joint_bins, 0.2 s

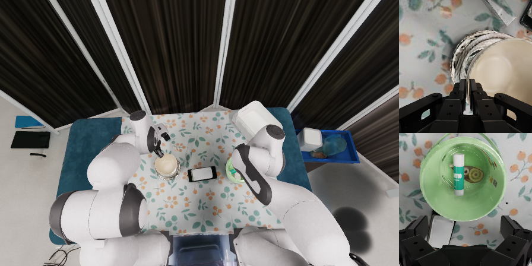R joints 2 -26 1 -159 15 127 17, 341 -198 203, -8 20 -98, -93 -36 0, 85. L joints 5 5 -7 -140 -9 134 16, 434 210 113, -20 -12 -97, -81 -54 23, 5. Camera 70 15 1187, 41 -2 -91, -4 -100 0

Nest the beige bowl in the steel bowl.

128 128 128 128 129 129 127 255 128 132 128 128 128 131 128 1
